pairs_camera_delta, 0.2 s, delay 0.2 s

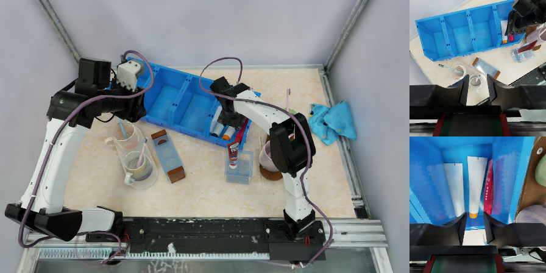R 107 -45 1039, 20 14 97, 90 37 -24, 44. L -201 -85 790, 40 -20 89, 85 44 -28, 45. Camera 964, -3 -49 -87

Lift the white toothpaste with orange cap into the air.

R: position x=+0 y=+15 z=+38 rotation rx=-1.1 ry=-0.3 rz=-0.2 grip=+1 | L: rotation rx=+0.0 ry=-0.1 rz=+0.0 grip=+1
